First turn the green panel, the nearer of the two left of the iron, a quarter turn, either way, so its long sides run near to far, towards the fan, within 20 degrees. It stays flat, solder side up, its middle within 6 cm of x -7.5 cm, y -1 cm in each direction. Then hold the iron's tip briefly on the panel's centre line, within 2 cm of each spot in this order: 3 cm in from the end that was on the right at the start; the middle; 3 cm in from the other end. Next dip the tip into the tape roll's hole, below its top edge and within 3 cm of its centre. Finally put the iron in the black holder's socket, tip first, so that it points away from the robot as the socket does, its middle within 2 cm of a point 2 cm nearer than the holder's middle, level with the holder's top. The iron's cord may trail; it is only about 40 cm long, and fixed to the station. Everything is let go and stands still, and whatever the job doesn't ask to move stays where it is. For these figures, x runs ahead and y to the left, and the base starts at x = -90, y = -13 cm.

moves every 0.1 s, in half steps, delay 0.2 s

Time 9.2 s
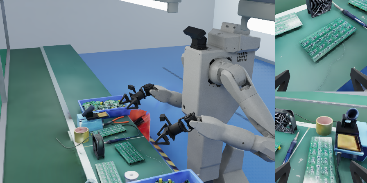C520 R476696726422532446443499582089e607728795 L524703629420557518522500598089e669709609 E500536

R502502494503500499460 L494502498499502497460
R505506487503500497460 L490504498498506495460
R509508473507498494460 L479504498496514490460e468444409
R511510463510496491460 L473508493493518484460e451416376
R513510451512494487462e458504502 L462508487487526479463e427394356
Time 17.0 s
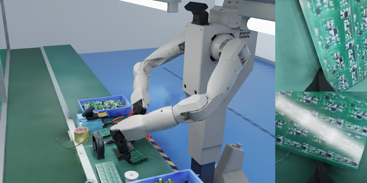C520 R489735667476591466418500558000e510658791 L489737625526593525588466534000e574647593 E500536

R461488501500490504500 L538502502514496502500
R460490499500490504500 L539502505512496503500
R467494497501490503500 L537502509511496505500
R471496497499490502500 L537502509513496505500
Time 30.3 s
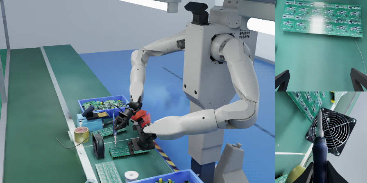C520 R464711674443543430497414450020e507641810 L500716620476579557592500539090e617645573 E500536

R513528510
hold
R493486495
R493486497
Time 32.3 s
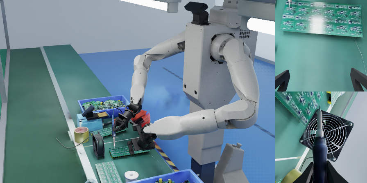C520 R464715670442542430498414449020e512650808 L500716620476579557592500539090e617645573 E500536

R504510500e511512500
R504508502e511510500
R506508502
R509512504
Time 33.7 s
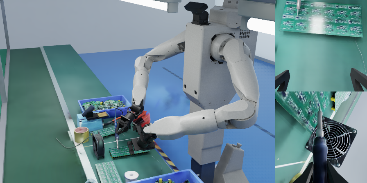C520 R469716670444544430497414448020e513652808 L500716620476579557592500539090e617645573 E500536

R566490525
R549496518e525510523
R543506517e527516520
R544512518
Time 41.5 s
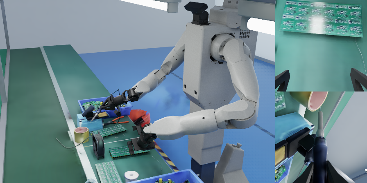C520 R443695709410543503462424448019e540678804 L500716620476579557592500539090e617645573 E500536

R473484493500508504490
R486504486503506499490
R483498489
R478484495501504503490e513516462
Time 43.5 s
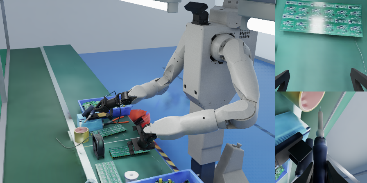C520 R433694706410542513458425449019e545686786 L500716620476579557592500539090e617645573 E500536

R498502499
R497506497
R495518491
R495530487e517512468
R493540484e523516460
R496544479501502498490
R499544480
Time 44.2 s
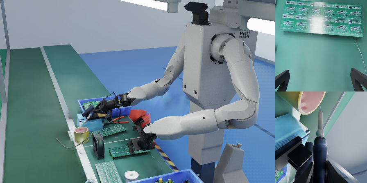C520 R431696705409540513459424450019e546687783 L500716620476579557592500539090e617645573 E500536

R497532486
R496516494
R500506496e517508481
R503494499e519508484
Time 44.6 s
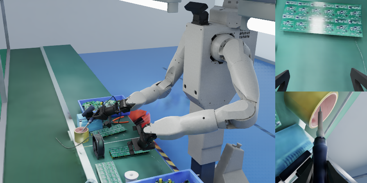C520 R430705702410542513458426448019e548690778 L500716620476579557592500539090e617645573 E500536

R510490497
R519480501
R521466511
R529450518
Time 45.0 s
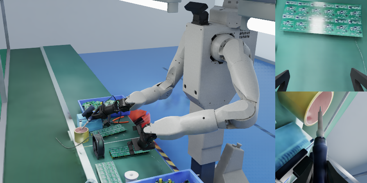C520 R430703702410541514458425450019e550690777 L500716620476579557592500539090e617645573 E500536

R534444529499502502490
R543444542498506504490e531504530
R555450546498510504490e542508528
R562462545498510504490
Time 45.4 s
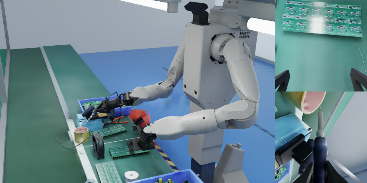C520 R436693706410541514458424451019e552691781 L500716620476579557592500539090e617645573 E500536

R560472538498508504490
R551474540498510506490
R548470546498512506490e546506519
R550468546498510506490e550506516
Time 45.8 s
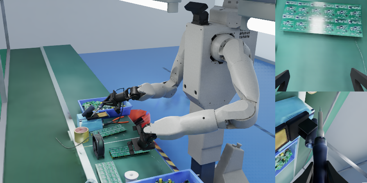C520 R447685714410539520457422454019e560692786 L500716620476579557592500539090e617645573 E500536

R548474537497508503490
R539480537497506501490
R526480541497506501490
R517476542498506504490
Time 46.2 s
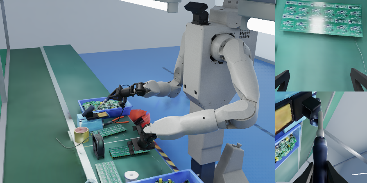C520 R456679723410536526456420459019e567693791 L500716620476579557592500539090e617645573 E500536

R509486525e523502503
R501494520e520502498
R494496519
R498500516
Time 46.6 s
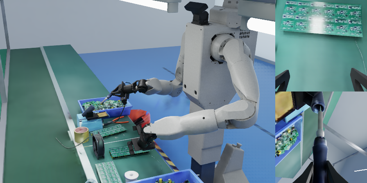C520 R458676730410534528457419461019e571693794 L500716620476579557592500539090e617645573 E500536

R496496516
R491496511
R489500506
R488504504
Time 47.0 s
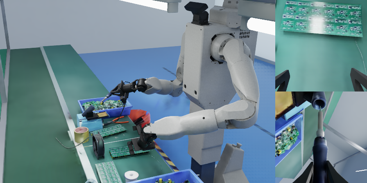C520 R457675733411535528456418462019e572693795 L500716620476579557592500539090e617645573 E500536

R490502503
R490504503
R490502498
R494500500e501502487
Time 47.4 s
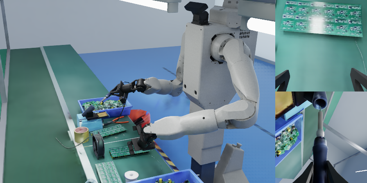C520 R456677734411535528456419462019e572693795 L500716620476579557592500539090e617645573 E500536

R496498498e503502488
hold
hold
hold
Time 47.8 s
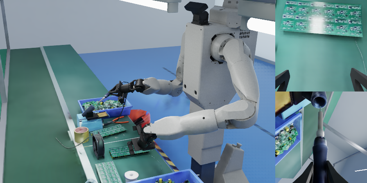C520 R454676734411534528456419462019e572693795 L500716620476579557592500539090e617645573 E500536

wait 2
R498500499
R496502500
R492506499
R488512497
R481516494
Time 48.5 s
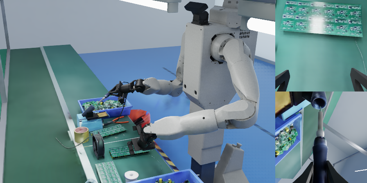C520 R454677734410534528457419461019e572693794 L500716620476579557592500539090e617645573 E500536

R474516489
R469516487
R467518486e489504468
R465520486e491504464
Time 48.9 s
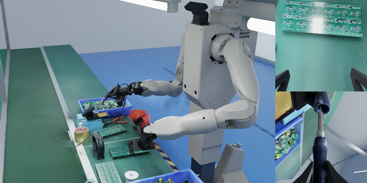C520 R450681733410535528456419460019e570693793 L500716620476579557592500539090e617645573 E500536

R466522482
R467518485
R469514487
R473512487
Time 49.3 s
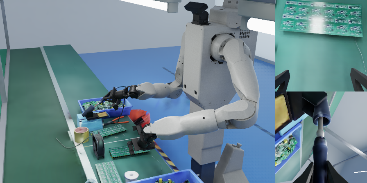C520 R444686730410534528457419460019e569694787 L500716620476579557592500539090e617645573 E500536

R477512488e495502470
R486506492e502502473
R490508492
R488508493
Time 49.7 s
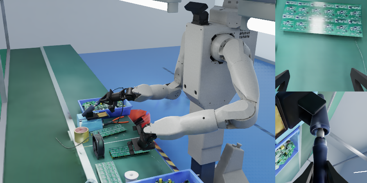C520 R439688728410534528457419460019e566694784 L500716620476579557592500539090e617645573 E500536

R486506492
R489502495
R492500494
R490502494e499500480
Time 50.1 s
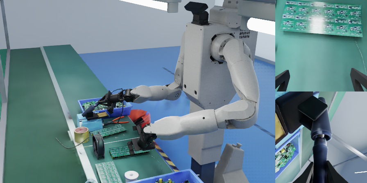C520 R437690728410534529457419461020e566695781 L500716620476579557592500539090e617645573 E500536

R488502493e500500478
R492504493
R493500495
R494498498
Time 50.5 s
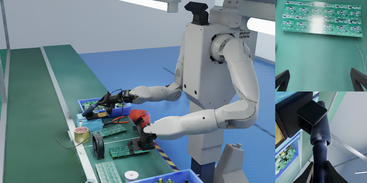C520 R435691726410534528457419461020e566695779 L500716620476579557592500539090e617645573 E500536

R496498498
R496496498
R498498499
R498496499
R498496499
R498496499
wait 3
R500498500500502500536
R500498500500502500536
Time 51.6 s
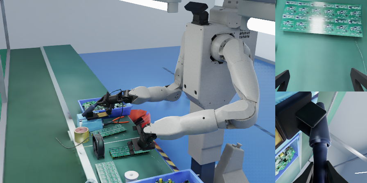C520 R435692726410534528457419461020e565695778 L500716620476579557592500539090e617645573 E500536

R500498500500500500530
R500498500500500500510
hold
hold
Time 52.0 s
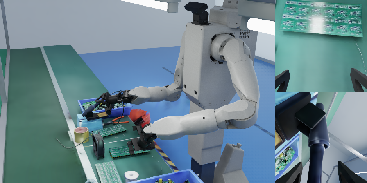C520 R434691726410534528457419461053e565695778 L500716620476579557592500539090e617645573 E500536

hold
R507496499
R512494496
R527490492
R538484487
R553482476
R560482470
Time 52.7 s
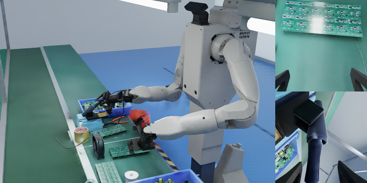C520 R436689726410534529457419461053e566696778 L500716620476579557592500539090e617645573 E500536

R559478466
R552480467
R541482474
R523490486
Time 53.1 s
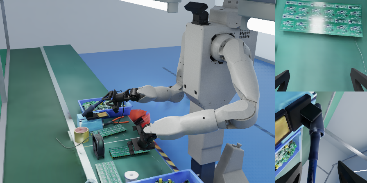C520 R447685720410534529457419461053e571697776 L500716620476579557592500539090e617645573 E500536

R518492488e497496507
R521492487e494496510
R522488483
R514486493
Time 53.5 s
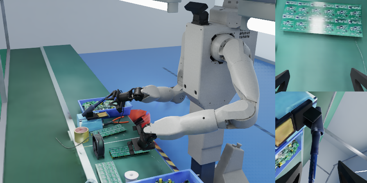C520 R453684716411535528456419461053e573697775 L500716620476579557592500539090e617645573 E500536

R511488494
R511492494
R512494492e495496507
R513492490e493496508
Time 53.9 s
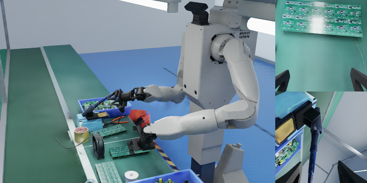C520 R455682715411534529456419461053e574697775 L500716620476579557592500539090e617645573 E500536

R513492490
R503490499
R499492502
R499496502
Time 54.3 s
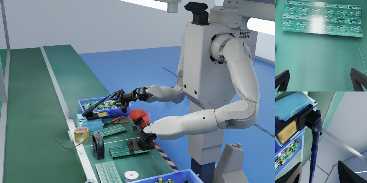C520 R458682712411535528456419461053e574697775 L500716620476579557592500539090e617645573 E500536

R499496502
R499496502
R499496502
hold
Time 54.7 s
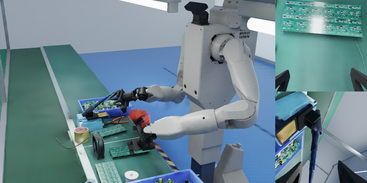C520 R458682712411535528456419461053e574697775 L500716620476579557592500539090e617645573 E500536

R500496500
hold
hold
hold
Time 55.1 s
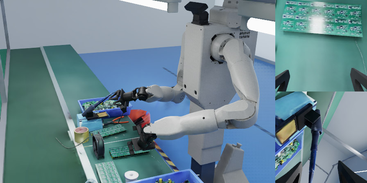C520 R458682712411535528456419461053e573697775 L500716620476579557592500539090e617645573 E500536

hold
hold
hold
hold
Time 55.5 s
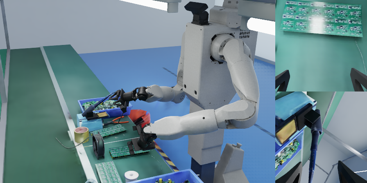C520 R458682712411535528456419461053e573697775 L500716620476579557592500539090e617645573 E500536

done
